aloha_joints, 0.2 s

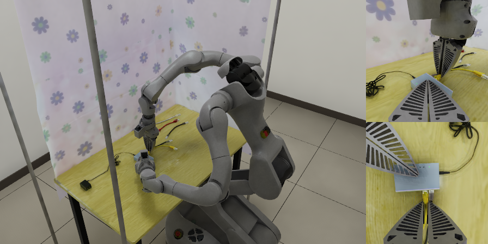R joints 50 15 -120 -68 89 -63 19, 437 113 25, 5 -2 -100, 100 -8 5, 8. L joints 91 26 -18 -117 -17 6 -45, 417 197 39, 69 -63 -35, -67 -74 0, 0. Camera -584 1223 1241, 48 -67 -56, -82 -58 0
[1.589, 0.455, -0.322, -2.035, -0.302, 0.097, -0.779, 0.00, 0.875, 0.267, -2.103, -1.186, 1.553, -1.102, 0.331, 0.07]

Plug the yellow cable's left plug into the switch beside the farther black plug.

[1.597, 0.459, -0.321, -2.037, -0.293, 0.110, -0.773, 0.00, 0.877, 0.258, -2.102, -1.199, 1.548, -1.091, 0.330, 0.17]
